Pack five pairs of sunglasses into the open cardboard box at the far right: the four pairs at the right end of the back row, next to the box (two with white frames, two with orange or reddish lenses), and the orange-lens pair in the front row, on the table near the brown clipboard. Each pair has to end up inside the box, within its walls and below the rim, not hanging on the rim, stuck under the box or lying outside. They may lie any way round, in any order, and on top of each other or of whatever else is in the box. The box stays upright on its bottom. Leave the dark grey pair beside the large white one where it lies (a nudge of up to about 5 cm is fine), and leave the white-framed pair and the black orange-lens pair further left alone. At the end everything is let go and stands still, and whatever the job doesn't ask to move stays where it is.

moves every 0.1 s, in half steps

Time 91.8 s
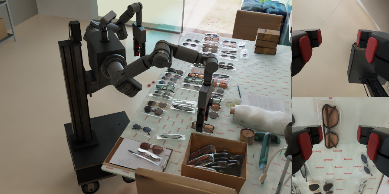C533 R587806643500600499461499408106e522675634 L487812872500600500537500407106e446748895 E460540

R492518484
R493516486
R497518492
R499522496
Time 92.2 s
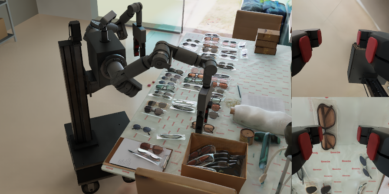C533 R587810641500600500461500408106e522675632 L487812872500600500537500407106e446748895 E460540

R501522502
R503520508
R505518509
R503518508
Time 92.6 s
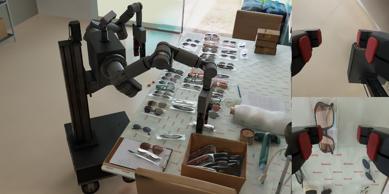C533 R587813642501600500461500408106e523676633 L487812872500600500537500407106e446748895 E460540

R503516508
R503516509
R505514513500502500490
R507512519500502500490
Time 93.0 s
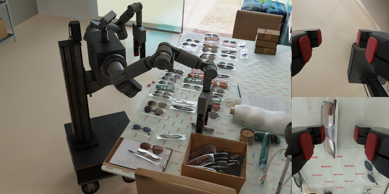C533 R588817644500600499460499408094e525678635 L487812872500600500537500407106e446748895 E460540

R508510523500500500483
R511510526500500500478
R506506517501500502506
R506504517501500502477
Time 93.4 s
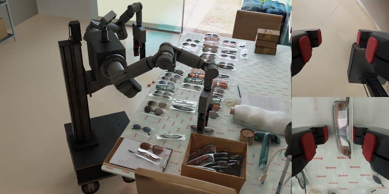C533 R590818648500600499460499408054e527680638 L487812872500600500537500407106e446748895 E460540

R507504521500500500481
R505502515500500500460
R501502504500500500460
R500502500500500500482
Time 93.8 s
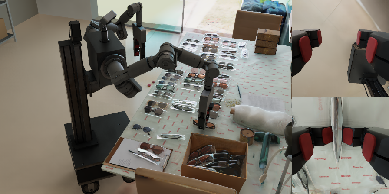C533 R591818651500600500460499408003e528681639 L487812872500600500537500407106e446748895 E460540

hold
hold
hold
R500492500
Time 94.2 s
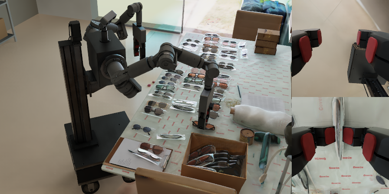C533 R591818651500600500460500408003e528681639 L487812872500600500537500407106e446748895 E460540

R500484500
R498470501
R500458500
R502438499
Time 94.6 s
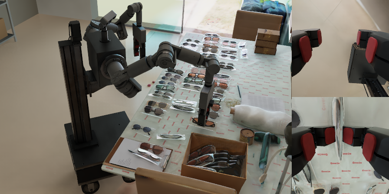C533 R590813651499600500460500408003e527679639 L487812872500600500537500407106e446748895 E460540

R500424500
R501422496496496489498
R499426492492494477498
R501426480490492472498
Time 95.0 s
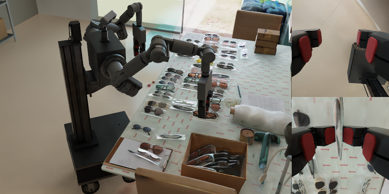C533 R590795650509599497463500407003e514669639 L487812872500600500537500407106e446748895 E460540

R500430470489492470498
R501442468489492470498
R501454472490492472498
R501476485494496483498
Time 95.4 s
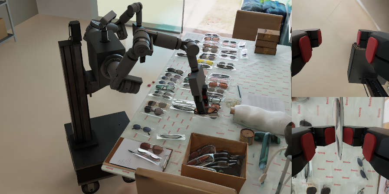C533 R590785645527596491467500405003e495659636 L487812872500600500537500407106e446748895 E460540

R502490495498500494498
R502500499
hold
hold
R508486482499498498498e495500487
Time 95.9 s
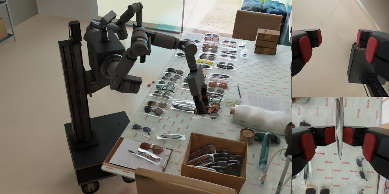C533 R590784643530595490468500405003e492659634 L488812872500600500536500407106e447748895 E460540

R527452435498498494498e487502458
R542416368498498488498e474506422
R538398308495498487498e462516393
R513406268497500491498e460530376
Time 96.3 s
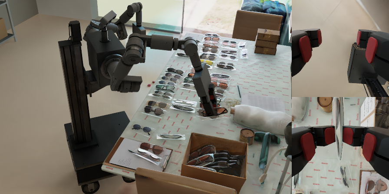C533 R597766613537592488470500405003e487661619 L487812872500600500537500407106e446748895 E460540

R479434255e459544372
R447472268e461556378
R433506305501500504498e465560396
R437526359502500506498e476554421
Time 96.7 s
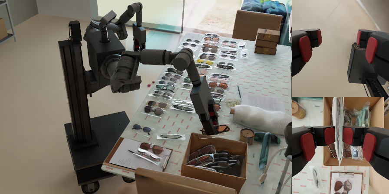C533 R586762567537592487469499405003e480671597 L488812872500600500536500407106e446748895 E460540

R456524420e488536453
R481512471e496514482
R496502495
hold
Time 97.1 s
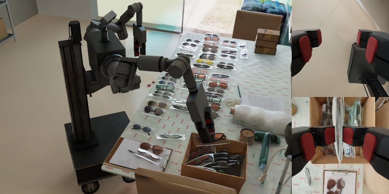C533 R582764560535593488469500405003e477675591 L488812872500600500536500407106e447748895 E460540

hold
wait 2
R499514496e502504495
R496546489e495512487
R491584486499502503498e486518479
